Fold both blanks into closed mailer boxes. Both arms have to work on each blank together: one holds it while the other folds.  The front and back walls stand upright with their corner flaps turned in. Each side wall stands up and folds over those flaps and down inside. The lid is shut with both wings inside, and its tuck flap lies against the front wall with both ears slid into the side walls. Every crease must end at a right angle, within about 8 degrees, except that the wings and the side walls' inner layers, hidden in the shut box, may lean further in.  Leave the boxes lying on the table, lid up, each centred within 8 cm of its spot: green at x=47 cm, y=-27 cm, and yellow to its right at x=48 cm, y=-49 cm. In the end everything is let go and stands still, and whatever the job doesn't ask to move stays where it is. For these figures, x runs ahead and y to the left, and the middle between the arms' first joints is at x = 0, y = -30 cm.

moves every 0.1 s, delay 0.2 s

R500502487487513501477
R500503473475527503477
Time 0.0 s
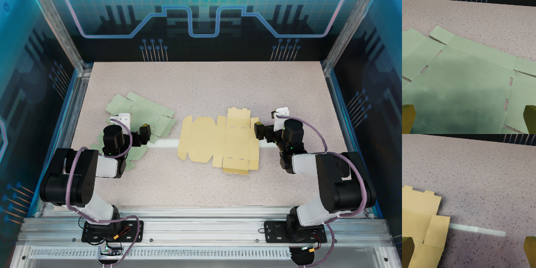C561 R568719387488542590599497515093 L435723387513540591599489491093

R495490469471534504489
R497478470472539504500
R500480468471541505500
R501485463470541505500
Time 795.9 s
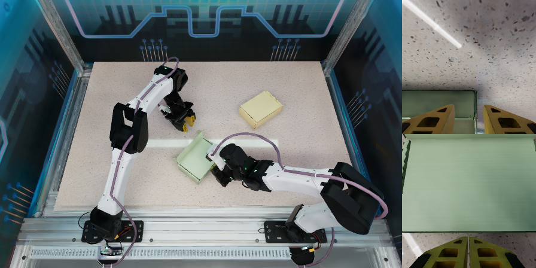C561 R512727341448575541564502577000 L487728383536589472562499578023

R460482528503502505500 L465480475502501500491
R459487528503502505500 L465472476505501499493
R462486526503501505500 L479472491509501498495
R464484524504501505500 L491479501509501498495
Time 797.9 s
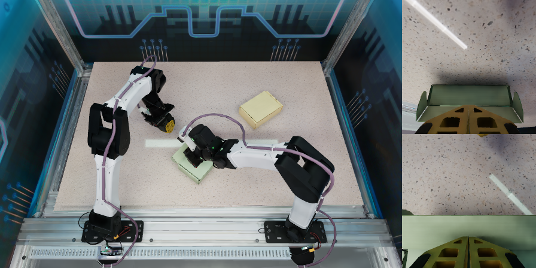C561 R488725359447573542564502577000 L472721376536589472562499578000

R487493509503501504500
R487494508503501504500
R488494508503501504500
R488494507503501504500
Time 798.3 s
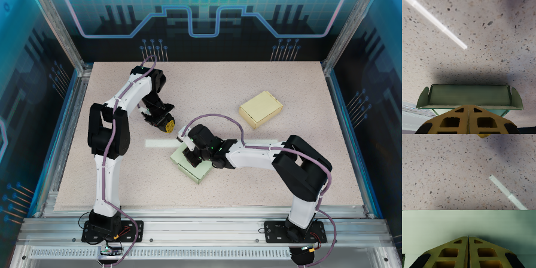C561 R488726359446573542564502577000 L472721376536589472562499578000

R488493507503501504500
R489494507503501504500
R489495507503501504500
R489495507503501504500
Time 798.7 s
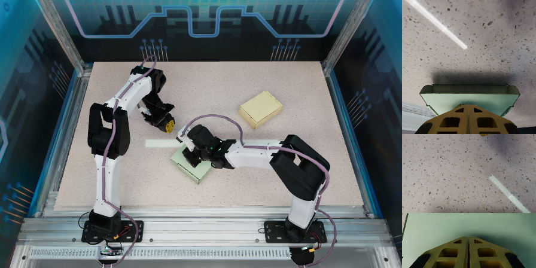C561 R487727360446573542564502577000 L472721376536589472562499578000

R490495506503501503500
R491495506502501503500
R491494505502501503500
R491494505502501503500
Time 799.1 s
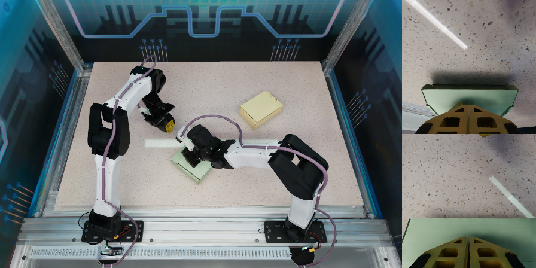C561 R487728360446572543564502577000 L472721376536589472562499578000

R491493505502501503500
R491493505502501503500
R492493505502501503500
R493494504502501503500
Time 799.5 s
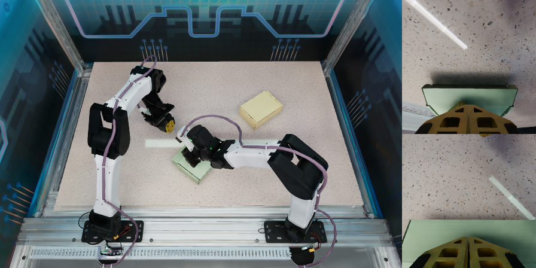C561 R486728360446572543564502577000 L472721376536589472562499578000

R495496502
R497498500
hold
hold
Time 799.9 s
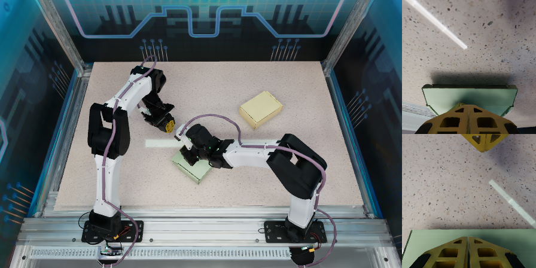C561 R485726361444570545564502577000 L472721376536589472562499578000

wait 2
R507493496499500498500
R514487491498500497500
R528487481498500497500
R541485473498500497500
R552491465497500496500 L500501501
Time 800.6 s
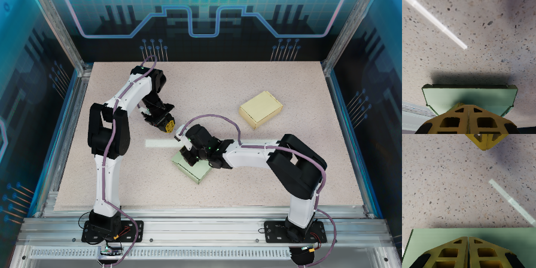C561 R486725360445571544564502577000 L472721376536589472562499578000

R557502462495499494500
R558508461494499493500 L508505496
R558510460494499493500 L516508490501499500500
R552514467494499493500 L523511485
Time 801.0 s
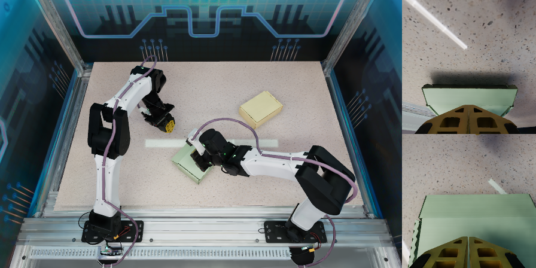C561 R499720351445571544564502577000 L472721376536589472563500578000

R545520474494499493500 L526507486503499499500
R531529483495499493500 L526499490505498498500
R521535487495499494500 L525497492506498497500
R512530492496498496500 L518495496505497497500
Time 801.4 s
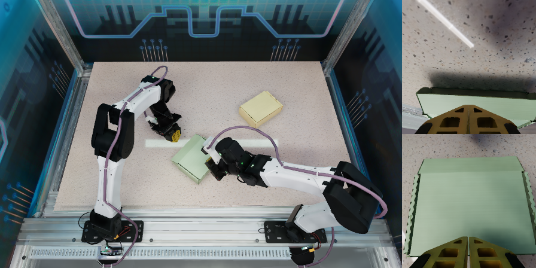C561 R510722344448573544566502575000 L479728368532589467565504576000

R506524497497498497500 L511493501504497497500
R505516497498498498500 L507496506504497496500
R507512496498498498500 L505499506504497496500
R509512494497498497500 L505502504503498497500
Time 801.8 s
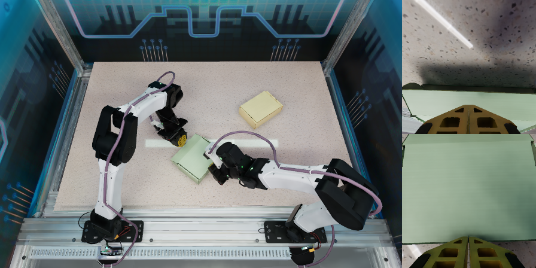C561 R510727344449575543566502575000 L483729365533589469564503576000

R510512494497498497500 L506503503503498497500
R510512493497498497500 L507501503503498497500
R510512493497498497500 L507501501502499497500
R510512493497498497500 L507499502502499497500
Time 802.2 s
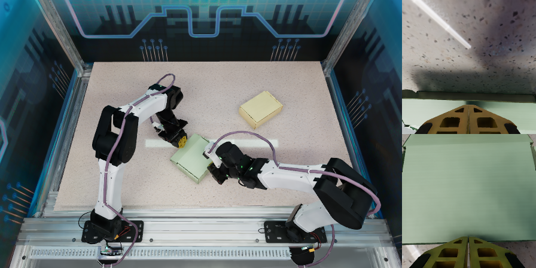C561 R510727344449575543566502575000 L483732365533589470564503577000

R510512493497498496500 L507498503502499497500
R510512493497499495500 L506499502502498497500
R510512493497499495500 L506499501502498498500
R510512493497499495500 L506499500501498498500
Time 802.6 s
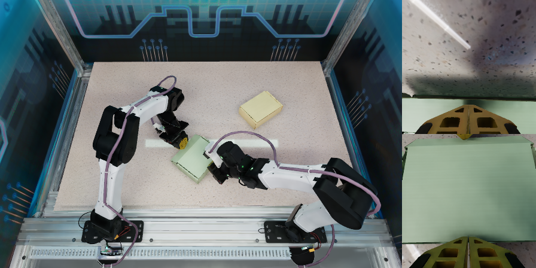C561 R510727344447574543565502576000 L484733365533589470564502577000

R510512493497500495500 L506497502502499497500
R510512493497500495500 L505496502502499497500
R510511493496500495500 L504496502502499498500
R510511493496500495500 L504495502501499498500
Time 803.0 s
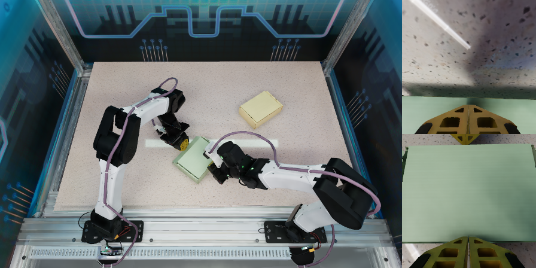C561 R510727344447573543564502577000 L484735364533589470564502577000

R510511493496500495500 L504494503502499498500
R509511493496500495500 L504494503502499498500
R509511493496500495500 L504494503502499498500
R509511493497500496500 L504494503502499498500
R508509494497500496500 L504494503502499498500
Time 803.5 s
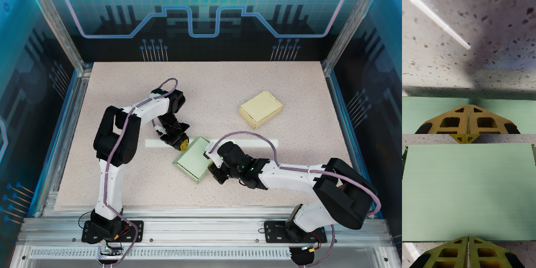C561 R510728344447574542564502577000 L484735364533589470564502577000

R507509494497500496500 L503495502
R504505497498500497500 L501496501
R494493504502500502500
R490488508504500505500
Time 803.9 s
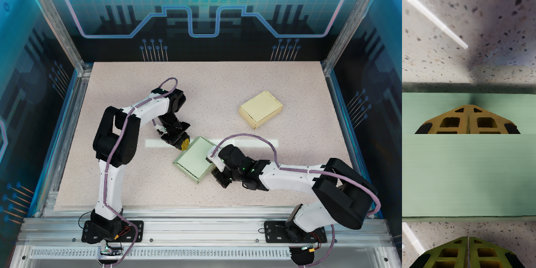C561 R514733341453580538564502577000 L485734364535589472563500578000

R490487508504500505500
R490487508504500505500
R490487508504500505500
R491488508504500505500
R492489507503500504500
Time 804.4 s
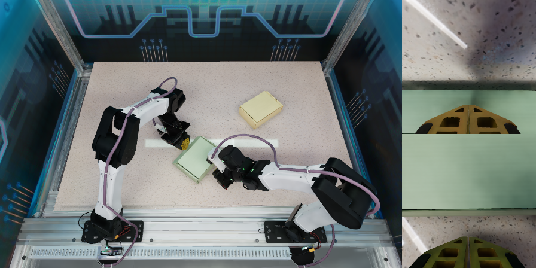C561 R515733341453580538564502577000 L485734364535589472563499578000

R494491505502500503500
R496494503
R499498501
hold
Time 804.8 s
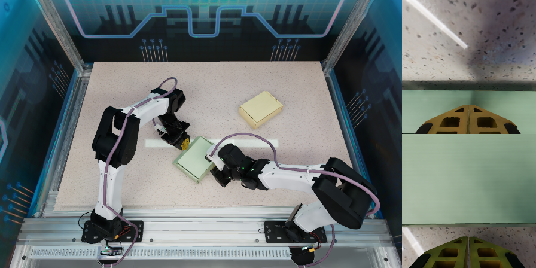C561 R513731342451577540564502577000 L485734364535589472563499578000

hold
R500500500 L500501500
R499500500 L501502500
L502503499
R498500501 L503503499
R498500500 L503504498
L504504498
L505504497
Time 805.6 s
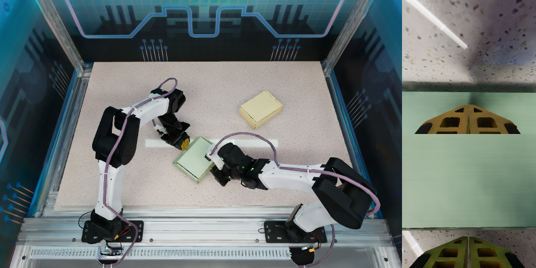C561 R512730343450577540564502576000 L485734364535589472563500578000

R499502499 L506503497
R499502499 L506503497
R499502499 L506503496
R500503499 L506502496
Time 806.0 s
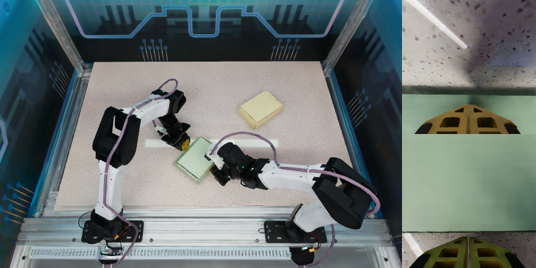C561 R512730343450577540564502576000 L486735364535589472563500578000

R500503499 L506502496
R500503499 L506501496
R500502499 L505501497
L504500498
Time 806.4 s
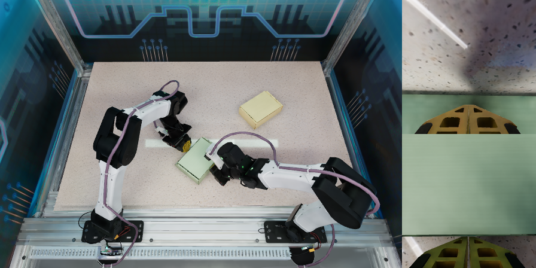C561 R512730343450577540564502576000 L487736363535589472563500578000

L504500499
L504499499
L503499499
L503499499
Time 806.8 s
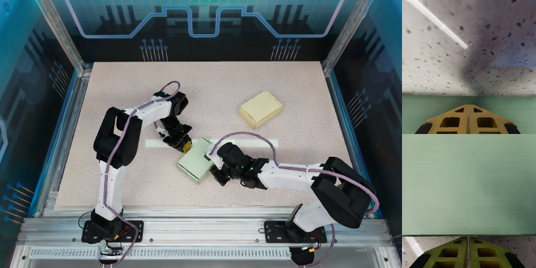C561 R512730343450577540564502577000 L487736362535589472563500578000

L503499499
L502499500
hold
hold
hold
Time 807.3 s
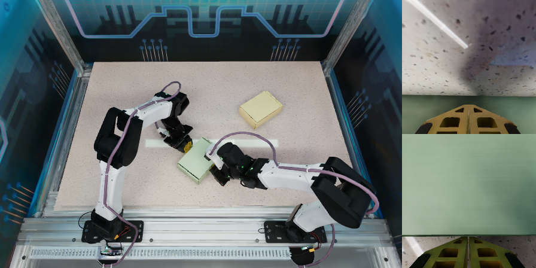C561 R512730343450577540564502577000 L488736362535589472563500578000

hold
L501499500
L503499499
L503499498
L503500498
L502500498
L501501497
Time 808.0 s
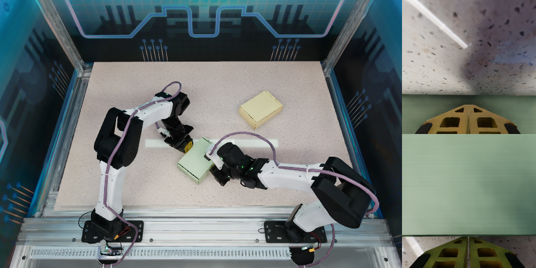C561 R512730343450577540564502577000 L489735362535589472563499578000

L501501497
L500501498
L500501498
L500501498
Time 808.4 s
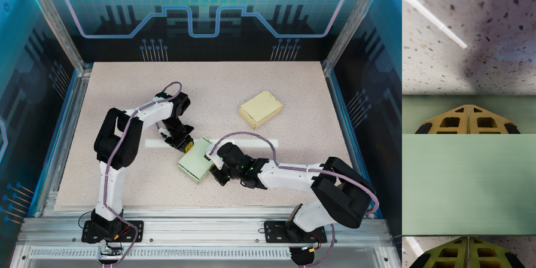C561 R512730343450577540564502577000 L489735362535589473563499578000

L500501498
L500501498
L500501498
L500501498
L500501498
L500501498
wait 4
L494500502
L488500506499501500500
R507501495499503499500 L483495509
R515502491498505498500 L478489511
R514488482496519494520 L474484514
R511475473493531491520 L474480518499501500500
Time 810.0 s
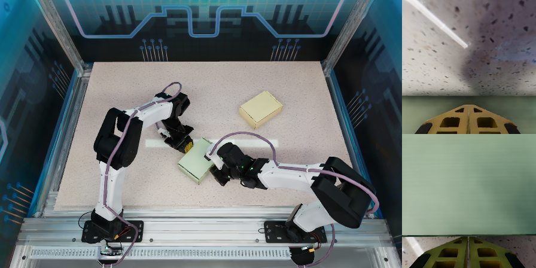C561 R512730343451577540565502576000 L487735361535589471564500577000

R499475474492538492540 L467473517501502502500
R493480487492544494540 L459468514501502503500
R499496492491547491538 L452466511502502505500
R503508491490547488519 L448461511504501506500
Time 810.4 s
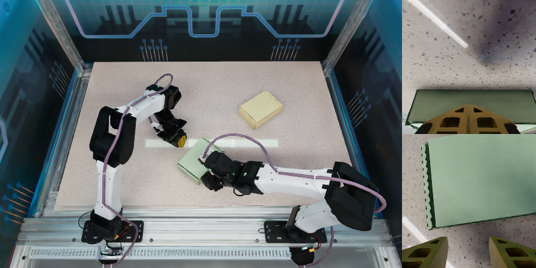C561 R505720334461581543580507560053 L480729366536589471563500578000

R502506490491545488507 L462469510504502505500
R498500491493543489500 L476480507504502504500
R503499496497531492500 L485492504502503504500
R510500499500519494500 L487496503501502504500
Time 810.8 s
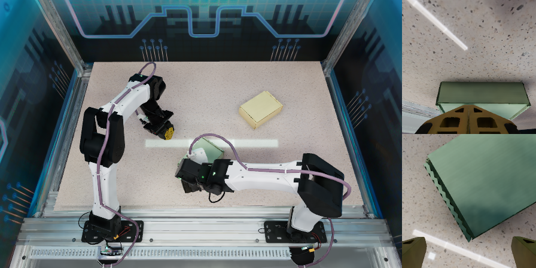C561 R495722330483589542597507525072 L470720369535590474561498579000

R523518503502511492500 L488497504501502503500
R522533508502507491500 L488497505502501503500
R521532508503505491500 L489497505502501503500
R519525506503504492500 L491497505502501503500
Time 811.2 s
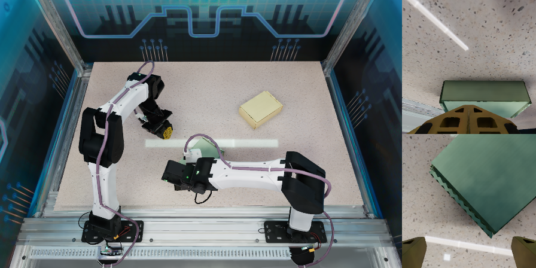C561 R493723330488590541599507512072 L470720368534590473562499578000

R515511507504504495500 L493497505
R513505508504504496500 L495498504
R515505507504504495500 L497500501
R516505507504504495500
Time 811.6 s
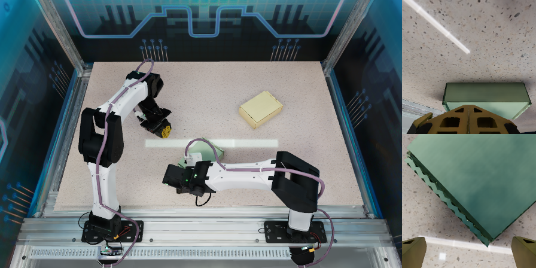C561 R494728330491591541599505512072 L468719370532591475563499577000

R515505506503503495500
R511504504502502496500
R506501502
R504501500
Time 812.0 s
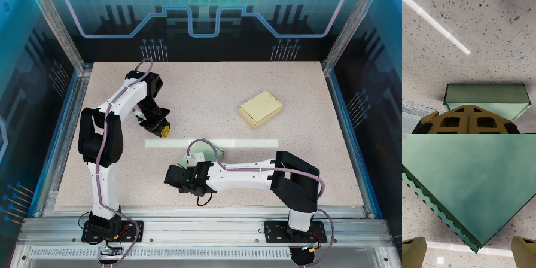C561 R497729331494590543600502509072 L468719370532591475563499577000

R503501499
R502501498
R501501498
hold
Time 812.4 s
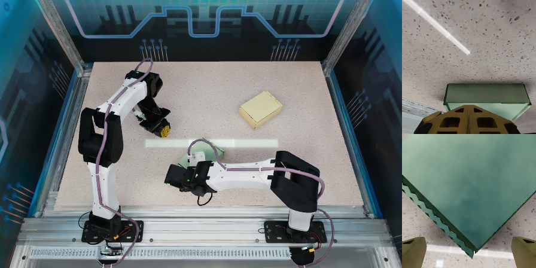C561 R497729332495589544600501508072 L468719370532591475563499577000

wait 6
R500507504 L484493493504504506540
R500513509500499500500 L468485485509508511540
R499513514 L455476478513510515532
R497510519 L450469477516511517511
R491503522500498503500 L453474472516513517525
R488499522500497503500 L457484465514515517520
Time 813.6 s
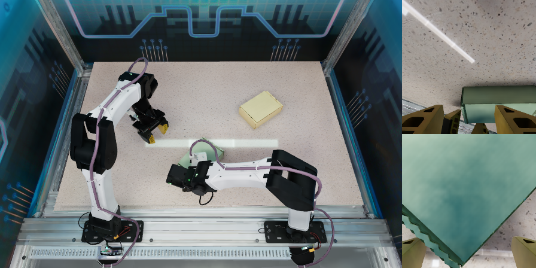C561 R500733334500590544600497507072 L458712365522596484568497573049

R485498531500496504500 L459491460513516516510
R481495541501495505500 L461491463514516515500
R477492550501495506500 L462490467516516514500
R476491552501495506500 L464489471517515514500
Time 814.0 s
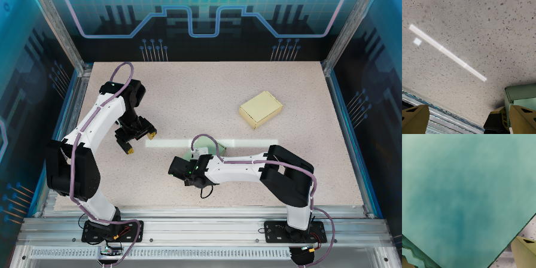C561 R502736342503590543600494506072 L446707351507600494577498564069

R476492551501495506500 L474494484513510511500
R477492550501494506500 L485498498509506507500
R478493550501494506500 L492503506504503505500
R478492551501494505500 L495506507502502504500
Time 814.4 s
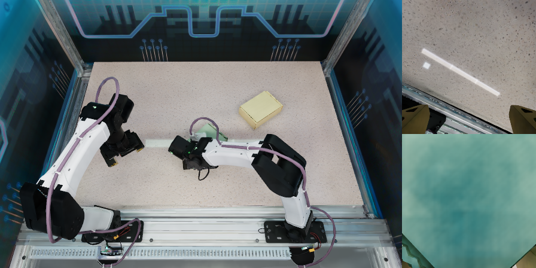C561 R500736357503590542600495505072 L439702342499600507583497555069

R479492551501495505500 L496506507502502503500
R480492550501495504500 L496506507502502503500
R484493549500495504500 L497505506502501502500
R485495548499495503500 L498503506
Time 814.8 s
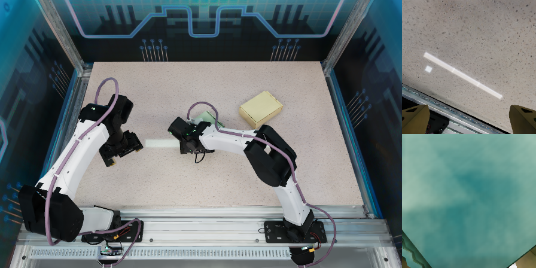C561 R496735373500590544600497505072 L438703342497600507584498554069

R487495541499495503500 L499502504
R488495535500495503500 L500501502
R490495521500495503500
R489494512500496503500
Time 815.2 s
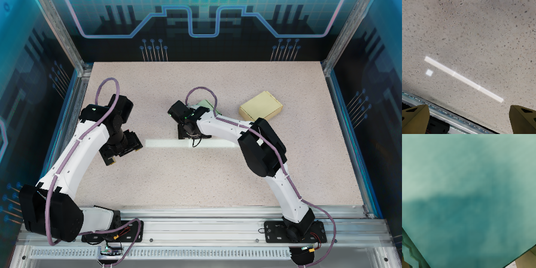C561 R494735387500590544600498504072 L437703344496599510585498553069

R491494498500496503500
R493493489500496503500
R495479482499497503500
R495461479500497503500
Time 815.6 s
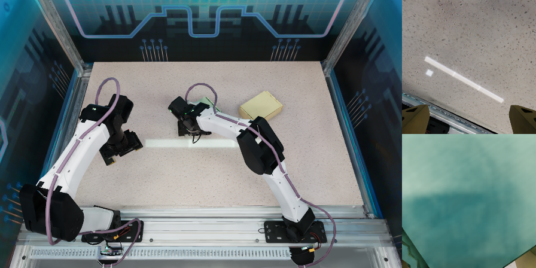C561 R495736388501590543600497505072 L437703344496599509585498553069

R493446477500497503500
R493435477502498505500
R492428481504498507500
R490426485505499508500
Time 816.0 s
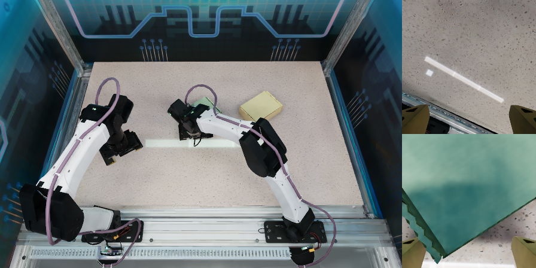C561 R496732381503592540600494507072 L437703344496599509585498553069

R490440492505499507500
R491456497504500507500
R494471499503500505500
R494476501503500505500
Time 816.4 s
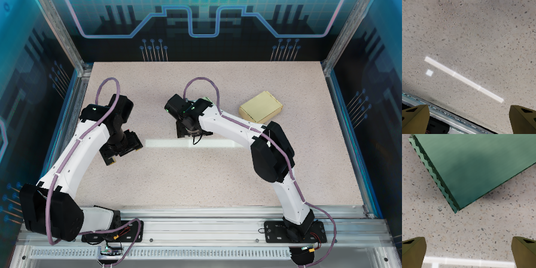C561 R495717377500591541600497508072 L437703344496599509585498553069

R492475503504499506500
R491475504505499507500
R491476504505499506500
R492480503504499505500
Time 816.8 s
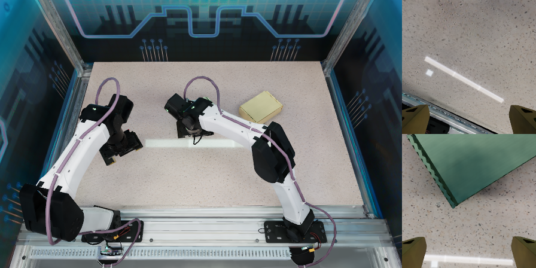C561 R495717376501592540600496508072 L437703344496599509585498553069

R494487501502499504500
R497497499
R499503499
R499505499
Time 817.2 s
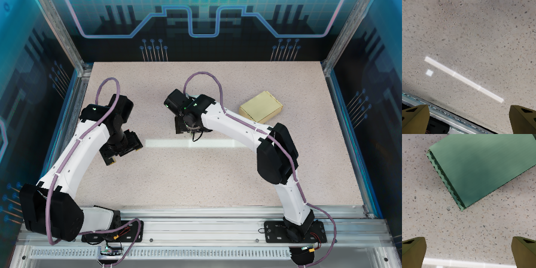C561 R494711377496590544600500508072 L437703344496599509585498553069

R499504499
R499504499
R499504499
R499504499
R500504500
R500504500
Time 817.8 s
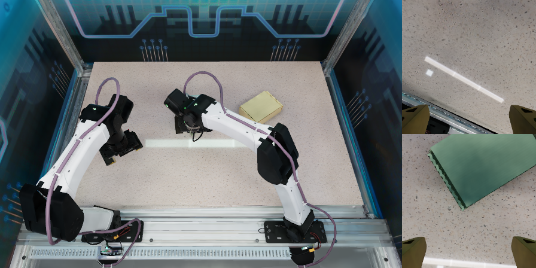C561 R494711377496590544600501508072 L437703344496599509585498553069

R500504500
R514496486500500499508
R528488471500500499508
R539477459
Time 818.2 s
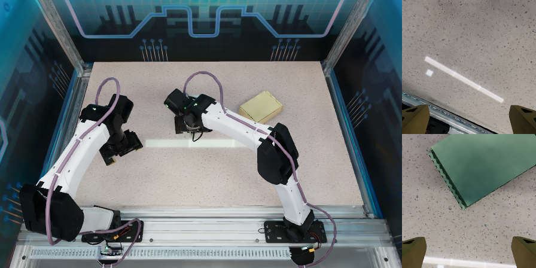C561 R494711376496590543600501508074 L437703344496599509585498553069

R538464458503501502500
R539468461503503503506
R544481463502506501506
R549493463500507498500
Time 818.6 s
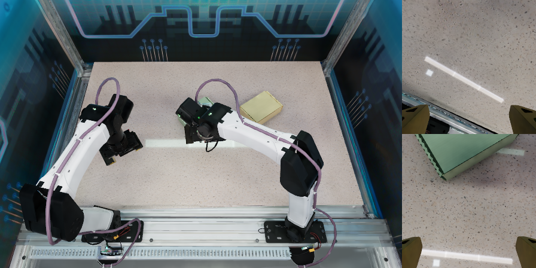C561 R506703362494590543599502510082 L437703344496599509585498553069

R551496463499508497500
R551494463500507497500
R551491463501507497500
R538494475501506496500
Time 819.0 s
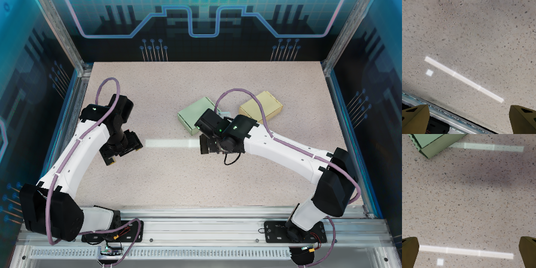C561 R518701351494590543600503507085 L437703344496599509585498553069

R524498488501505495500
R514504498500504494500
R511506499499503494500
R511506499499503494500
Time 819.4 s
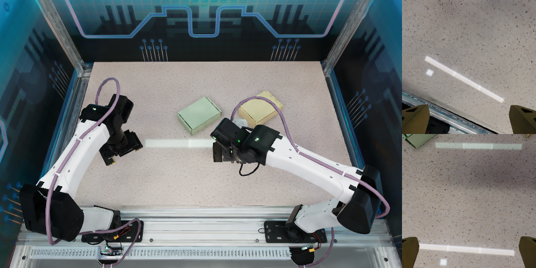C561 R527697343493589544600506504085 L437704344496599509585498553069

R511506500500503494500
R509506500500502495500
R506505500500502496500
R503503501
